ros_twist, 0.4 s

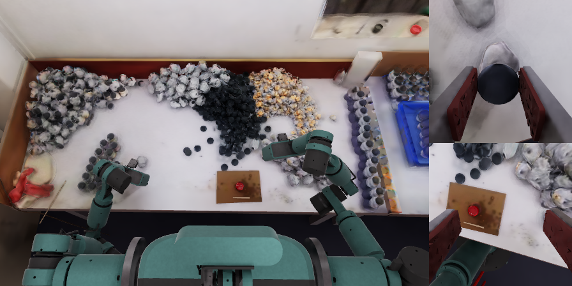R 370 -175 234, 21 21 -96, 22 -96 -16, 58. L 346 326 72, 22 -9 -97, -34 -94 1, 27. Camera 9 14 1166, 40 2 -92, 1 -100 -1

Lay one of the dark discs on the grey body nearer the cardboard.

right_twist: {linear: {x: 0.000, y: 0.000, z: 0.000}, angular: {x: 0.00, y: 0.00, z: 0.00}}
right_gripper: {position: 0.057}
left_twist: {linear: {x: 0.018, y: -0.006, z: -0.033}, angular: {x: 0.00, y: 0.00, z: 0.00}}
left_gripper: {position: 0.000}
